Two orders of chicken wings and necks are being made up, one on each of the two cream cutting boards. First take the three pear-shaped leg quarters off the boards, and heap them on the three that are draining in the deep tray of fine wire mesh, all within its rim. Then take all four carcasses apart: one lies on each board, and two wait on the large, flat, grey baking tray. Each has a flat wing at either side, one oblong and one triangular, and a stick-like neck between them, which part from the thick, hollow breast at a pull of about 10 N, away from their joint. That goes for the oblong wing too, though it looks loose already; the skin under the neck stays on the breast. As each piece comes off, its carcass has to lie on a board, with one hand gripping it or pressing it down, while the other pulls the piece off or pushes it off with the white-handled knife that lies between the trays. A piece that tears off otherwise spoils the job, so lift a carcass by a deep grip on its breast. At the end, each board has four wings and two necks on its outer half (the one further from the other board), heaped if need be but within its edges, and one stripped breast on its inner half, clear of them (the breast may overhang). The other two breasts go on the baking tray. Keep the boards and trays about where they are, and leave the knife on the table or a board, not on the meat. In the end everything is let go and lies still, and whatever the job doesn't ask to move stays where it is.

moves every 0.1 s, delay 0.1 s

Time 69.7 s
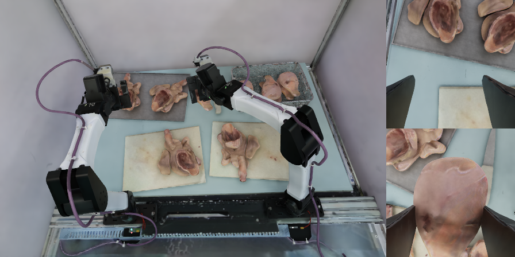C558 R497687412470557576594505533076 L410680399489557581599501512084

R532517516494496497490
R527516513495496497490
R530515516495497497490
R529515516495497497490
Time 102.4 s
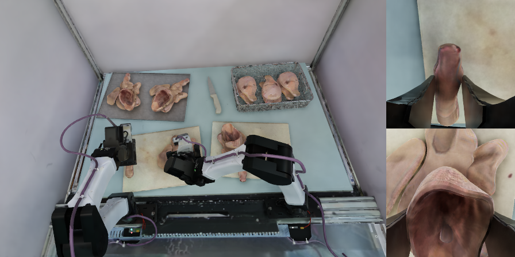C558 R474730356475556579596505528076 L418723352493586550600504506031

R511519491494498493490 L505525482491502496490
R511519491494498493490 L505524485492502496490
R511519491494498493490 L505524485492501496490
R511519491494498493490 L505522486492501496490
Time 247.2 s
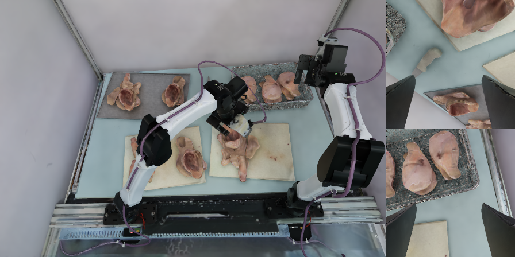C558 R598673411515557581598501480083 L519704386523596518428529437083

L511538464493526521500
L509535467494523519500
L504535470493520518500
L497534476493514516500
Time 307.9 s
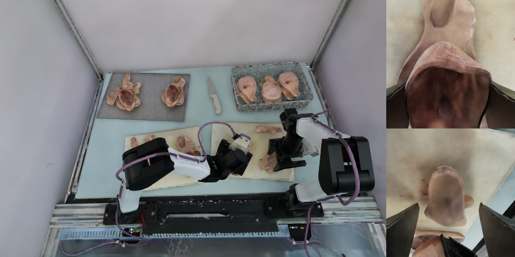C558 R565729347501600491508491401077 L527728357543557570584504445076

L526441516510495478490
L522446515510496480490
L517453513509496483490
L513465511507497487490
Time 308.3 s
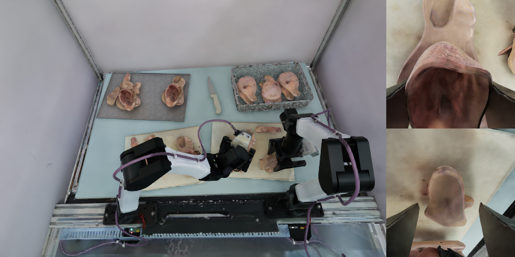C558 R565729347501600491508491401077 L532721359547550573585498447076

L509480507505498491490
L506493504502499495490
L503501501
L502504500
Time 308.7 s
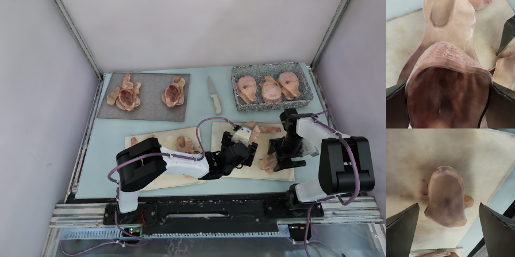C558 R565729347501600491508491401077 L534713361549541577586493449076

L501505499
L500506499
L500507499
L500507498
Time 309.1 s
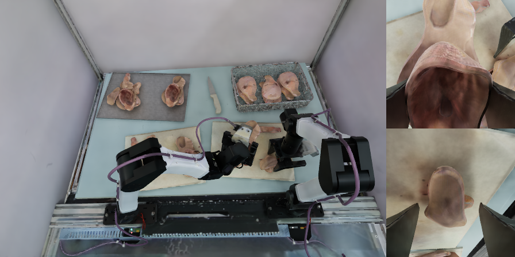C558 R565729347501600491508491401077 L535712361550540577586492449076

L499507499
R500485501 L496501499
R500470501501499500500 L493496500499500502490
R500464502 L492494500
R500468506503499500500 L484481502498498502490
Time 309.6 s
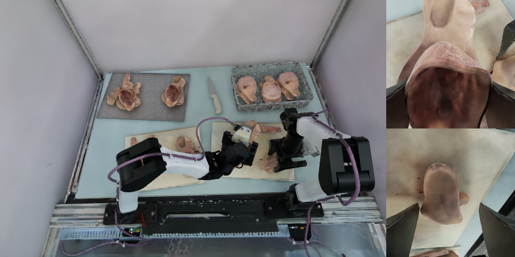C558 R565725347501599489508489401077 L535712361550540577586492449076

R500480503 L477468504498497503490
R500490500 L478468504498497502490
R501490508503495498500 L476460506499496501490
R502487518506490497500 L475459507498495501490
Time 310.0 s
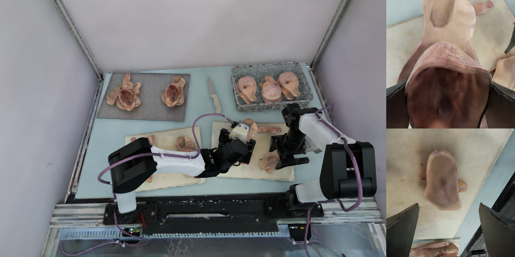C558 R565722346501599489509489401077 L531706361548541577586493450076

R503485525508486495500 L471458507498495503490
R504489521506488495500 L475467506498495503490
R504491520505486494500 L472466509498495503490
R504491520505484494500 L469467511498494503490
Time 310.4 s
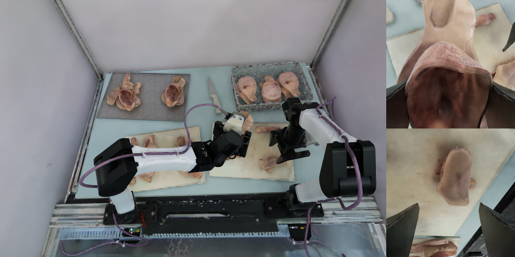C558 R566718352504600494517494402077 L525695363545541579588492453076

R504489525506482493500 L463467513497494505490
R504490521506486494500 L469472510497495504490
R504490522506485494500 L467473512497495503490
R504490523507484493500 L465476513497496503490
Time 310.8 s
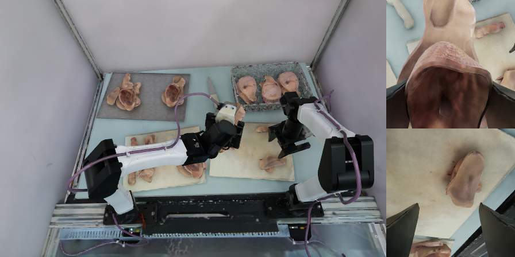C558 R567716356507600498528496404077 L518687367540543581591493458076

R504488528508482493500 L459478516497496504490
R503490524507486494500 L466483512497497504490
R504490525508485494500 L467484514497497504490
R504490527508484493500 L468487515497499504490
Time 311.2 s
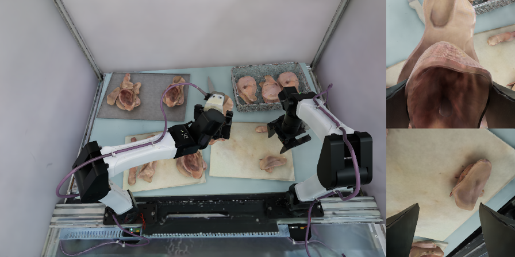C558 R568714360511599502540497408077 L508682373534544583593493465076

R504487532510482493500 L463489519497499504490
R503489529509486494500 L468491514498499504490
R503489529509485494500 L467493515498500504490
R503489530510484493500 L469497514498501504490
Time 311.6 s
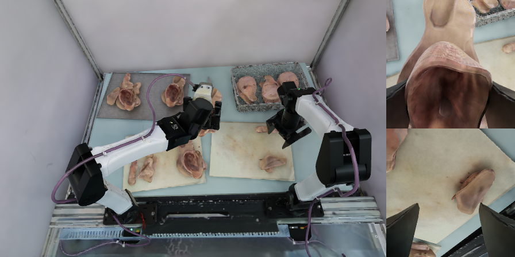C558 R569712365514599507552499414077 L497679380529545584595494471076

R503487535511482492500 L465502518497501505490
R502488531510486494500 L470504514497500505490
R502487533510485494507 L469506514496501505490
R503487533510484493507 L470508513496502505490
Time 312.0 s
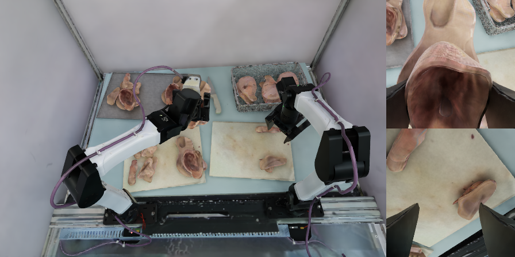C558 R570710369516598512562500421077 L489678387525546585597494475076

R503486537511482493505 L466509516495502504490
R502488532511486494500 L471508512496501504490
R502487533511486494500 L471508512496502504490
R502486534512485493500 L473508512496503504490
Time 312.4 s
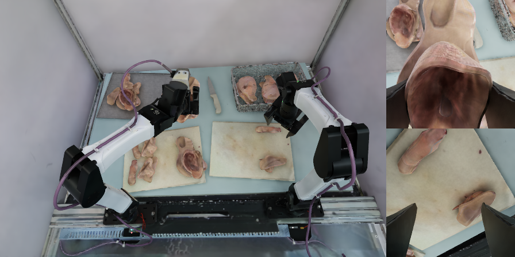C558 R572708374518597518572500430083 L478678395519547586598496480076

R502483539513482493500 L469508516496503504490
R501485535512486494500 L474507513497502504490
R501485536512485494500 L474508514497502504490
R501484536512485493500 L477508516496503503490
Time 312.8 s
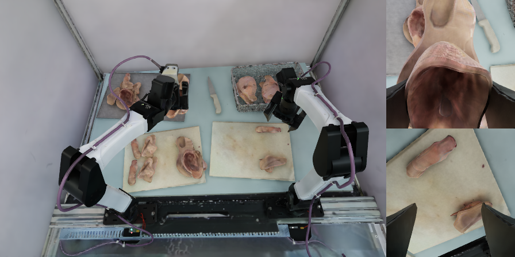C558 R572706380518595525580500440083 L467679400515549586599498484076

R501483540513482493500 L473508521496502502490
R501484536512486494500 L479508519496502502490
R500486530511490495500 L479509522497502503490
R499489524509494497500 L482508523497503502490
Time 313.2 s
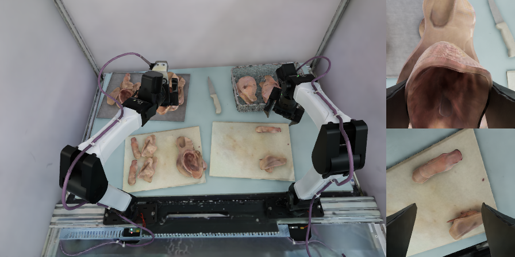C558 R573704384518594530587499450083 L458681405512551585599499487076

R499490521509497497500 L479508528497503502490
R498490520509498498500 L483505524498502501490
R498490520509498498500 L483510525499502501490
R498491518508498499500 L485514525499502501490
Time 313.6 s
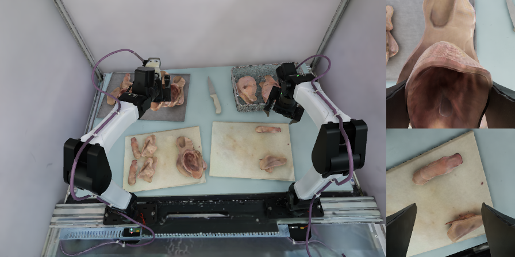C558 R573703386518593532588499452083 L450684412508554584600500491076

R498493514506499499500 L483518530499502501490
R499497508503500499500 L487513526
R499500503 L488516526501501500490
L491518526502501500490
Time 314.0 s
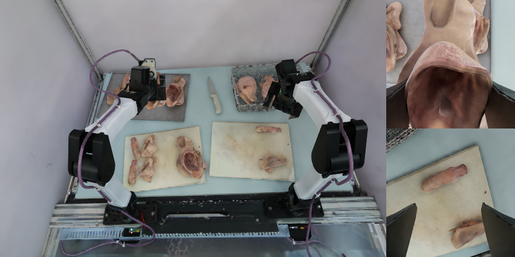C558 R573701390519590538589501454083 L443692418503557582600502494076

L490522531502501500490
L493519525
L493525523500501500490
L495526523501501500490
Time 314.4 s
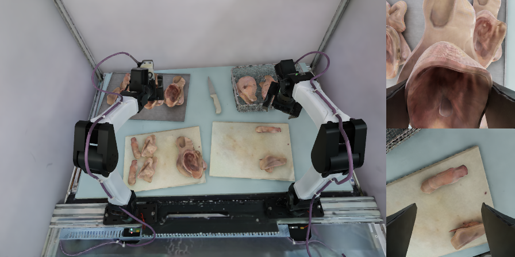C558 R573701390519590538589501454083 L439699423501558582600503497076

L495529528503500500490
L496524523
L494528521501500500490
L493528521501500501490
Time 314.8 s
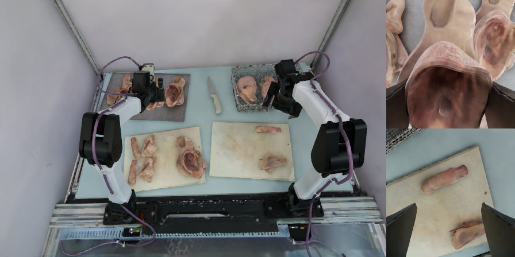C558 R573701390519590538589501454083 L437709429499558581600503499076

L492532525502499501490
L493526521
L493529518501499501490
L494527517
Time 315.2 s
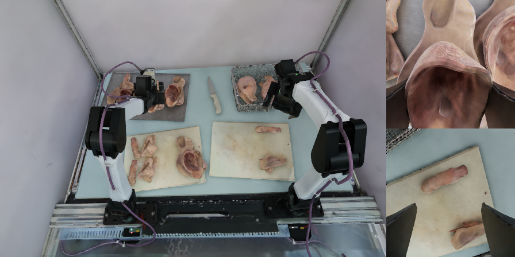C558 R573701390519590538589501454083 L436720433496560580600504501076

L496517517503500500490
L497520513
L497521509
L498514509
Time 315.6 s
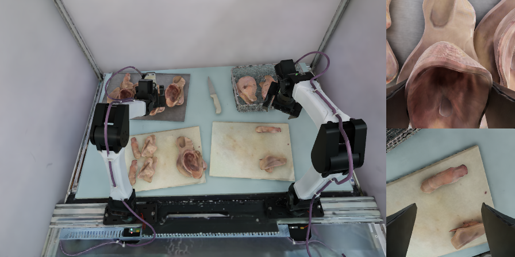C558 R573702390519591538589501453083 L435727435495560580600504503076

L498516503500501500490
L497518496496502501490
L497522491494502501490
L496524489492502501490
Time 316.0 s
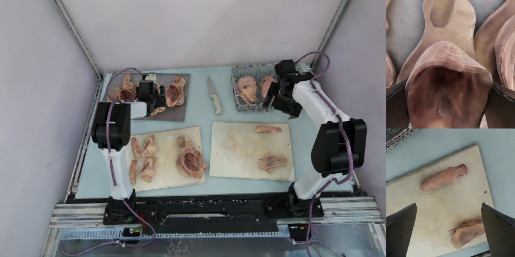C558 R573702390519591537588500453083 L435729437495557582600504503076

L496526488492502501490
L496529486491502502490
L496531484490502502490
L496533483489502502490
L496535481488502502490
L496534481488502502490
L496534481488502502490
L495534482488502502490
L495534481488502502490
L496534481488502502490
L496533482488502502490
L496531482489502502490
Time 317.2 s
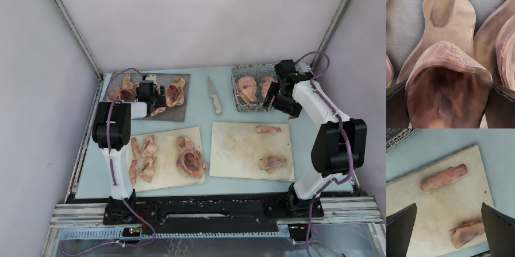C558 R573702390519591537588500453083 L435730437496558582600504503076

L496530482489502502490
L496530481489501502490
L497529481488501502490
L497529481488501502490
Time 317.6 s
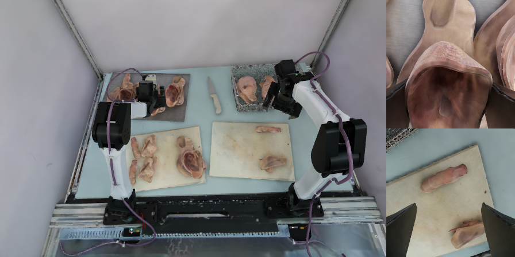C558 R573702390519591537588500453083 L434730437496557582600504502076

L497529481488501502514
L497528481489501502509
L497528481489501502508
L499529481489501501500
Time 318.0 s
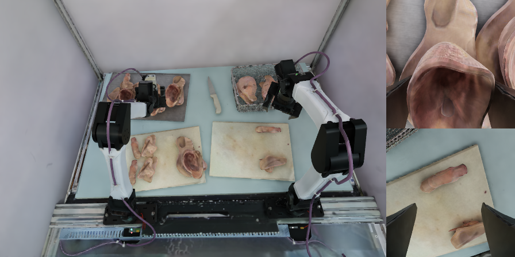C558 R573702390519591537588500453083 L434730437496557582600504502083

L499529480488501501500
L499529480488500501500
L498529480488500501500
L501516488493500500500
L504503496498500499500
L504501495490500499500
L503499494481499499500
L503498494474499499500
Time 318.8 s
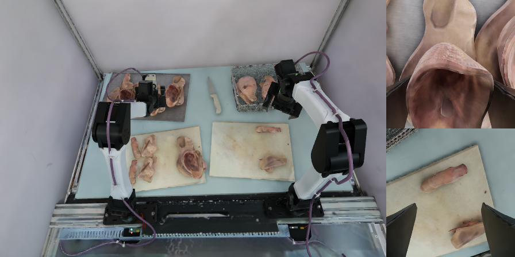C558 R573702390519591537588500453083 L434730438496559581600505501083

L503497491470499498500
L501495484474498498500
L501495477478498498500
L500489476483498498500
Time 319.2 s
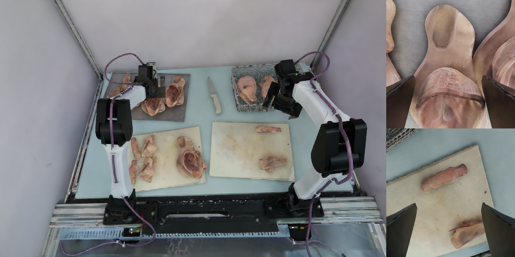C558 R573702390519591537588500453083 L434724443495570571600506501083

L500480483488498498500
L500483487491498498500
L500489489494498498500
L501498487494498498500
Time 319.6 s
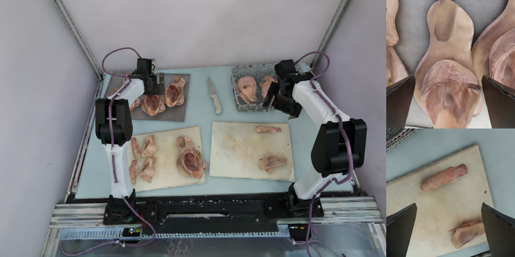C558 R573702390519591537588500453083 L433719442495575566600506501083

L503500486494498498500
L504500487494498498500
L504500487495498498500
L503499488495499498500
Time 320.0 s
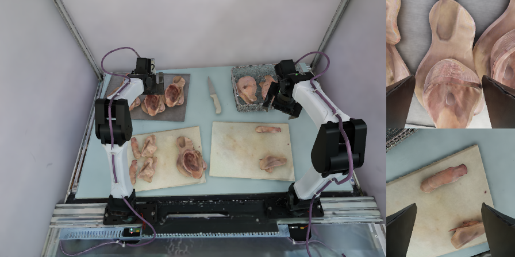C558 R573702390519591537588500453083 L433719441495576565600505502083

L503499489496500499500
L503499490496500500500
L502498492497501500500
L501497494
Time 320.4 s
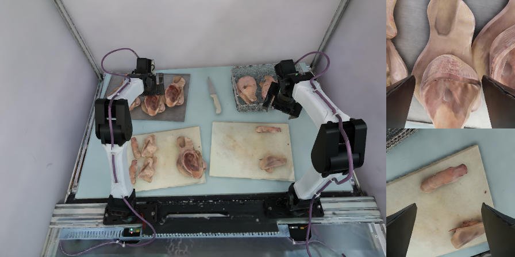C558 R573702390519591537588500453083 L434720439496578563600503503083

L500495497
L499492503
L499491505504500501500
L499491506504500501500
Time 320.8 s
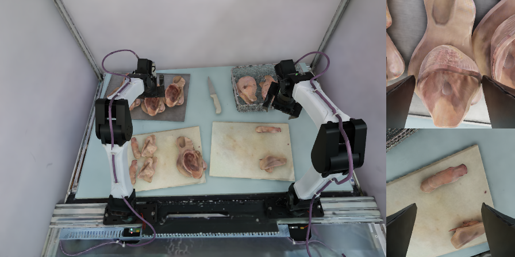C558 R573702390519591537588500453083 L434721437496581559600503502083

L500491506504500501500
L500492506504500501500
L500493506504500500500
L499494506503500500500
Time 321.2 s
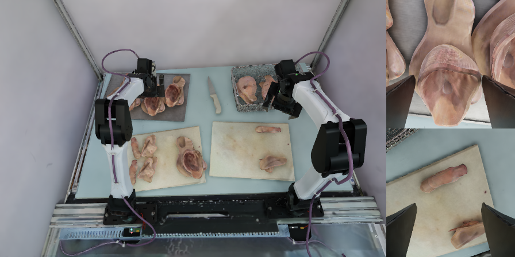C558 R573702390519591537588500453083 L434720437496580560600504502083

L500497505
L500499505
L500499505
L500499504
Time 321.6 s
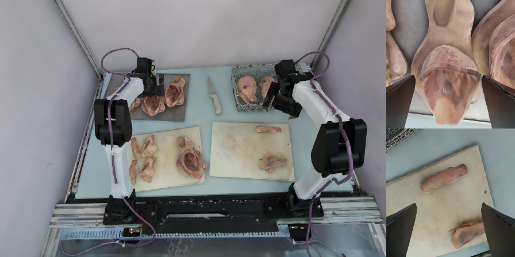C558 R573702390519591537588500453083 L434719437496579561600504502083

L500500503
L500501502
hold
L500502499
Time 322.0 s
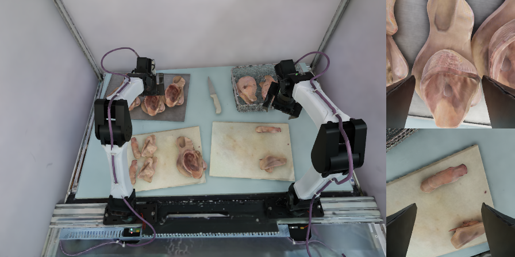C558 R573702390519591537588500453083 L434718438495578562600504502083

L500503499
L500503499
L489487502499498500500
L478471504499495500500
L465469508499493500500
L456479506497491500500
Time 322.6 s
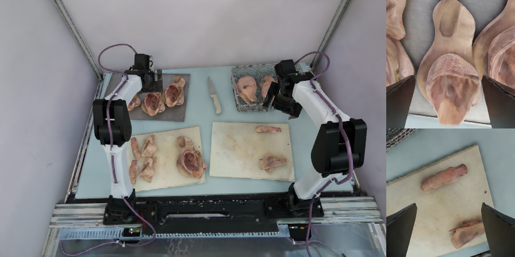C558 R573702390519591537588500453083 L431712441494576565600504504083

L456497501494491500500
L457517498491491500500
L460531499490491500500
L464540500489492499500
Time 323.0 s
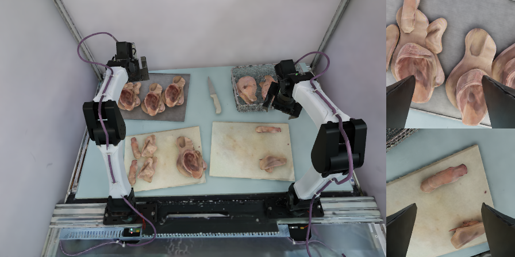C558 R573702390519591537588500453083 L415700446487572568599503516083

L474540498489494499500
L479536498491495499500
L484531498493496499500
L485529500494496499500
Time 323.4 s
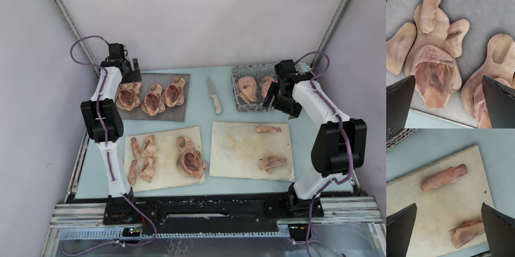C558 R573702390519591537588500453083 L407705447484575564598503521083

L485530500494496499500
L486530500494496499500
L488531499493496499500
L491529500494497499500
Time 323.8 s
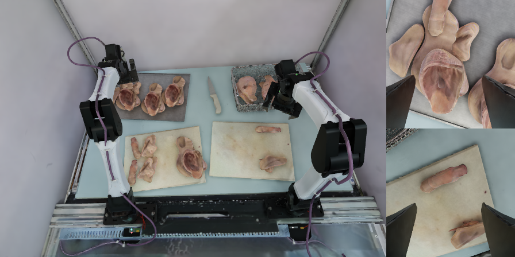C558 R573702390519591537588500453083 L403707447482575564597503524083

L492528499494497499500
L491529497494497499500
L491528497494497499500
L493526498494497499500
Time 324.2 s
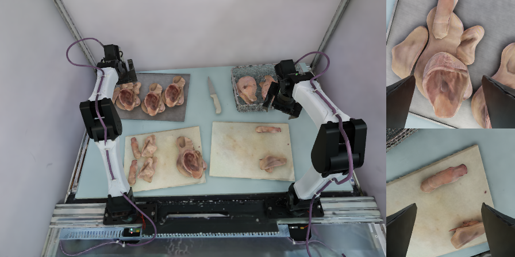C558 R573702390519591537588500453083 L401708448481575563597503525083

L496525498494498499500
L498524497494498499500
L499525495494498499500
L500526494493498499500
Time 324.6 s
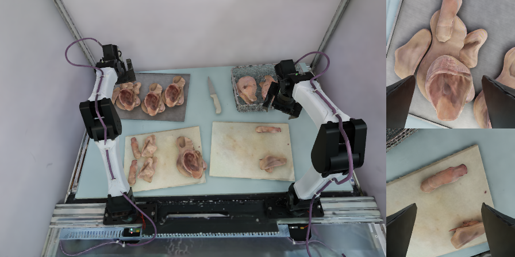C558 R573702390519591537588500453083 L399708449480575564596503526083

L500524494494498499500
L500518495495499499500
L500508497
hold
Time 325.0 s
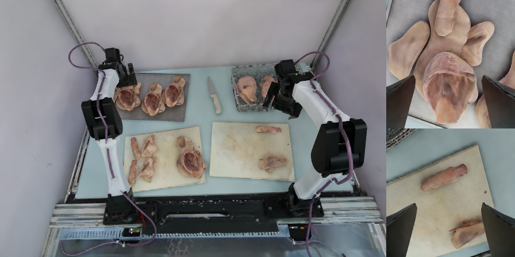C558 R573702390519591537588500453083 L399715448480579559596504527083

L499498500
L500498500
L500498500
L499498500
L500498500
L500498500
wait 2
L500498500
L500498500
L500497501
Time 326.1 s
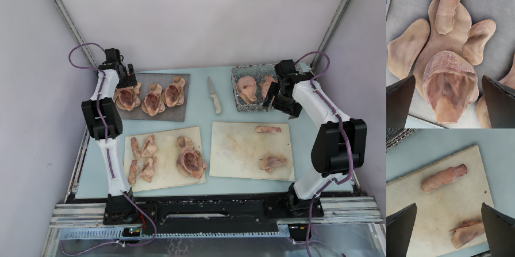C558 R573702390519591537588500453083 L399715447480579558596504527083

L500496501
L500496501
L500496501
L500496501
L500496502
L500496502
L500511502
L499524502502499500500
L500525500
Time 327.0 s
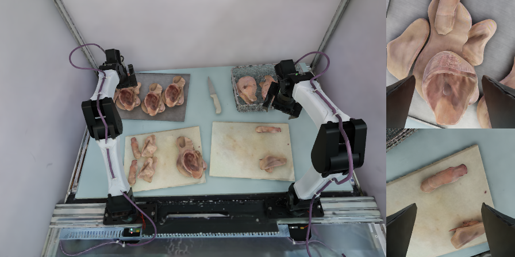C558 R573702390519591537588500453083 L399717447480579558596504527083

L500523497501499500500
L499514498501500500500
L499512497
L499508497501500500500
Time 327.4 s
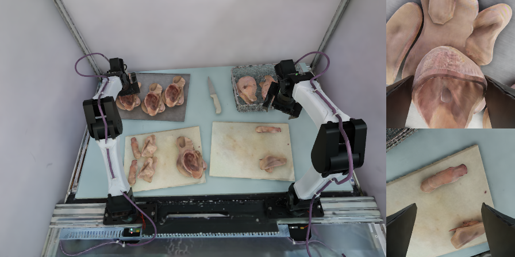C558 R573702390519591537588500453083 L400728445481581556596504527083

L499506498
L499502499501500500500
L499501499
L499502499506500502500
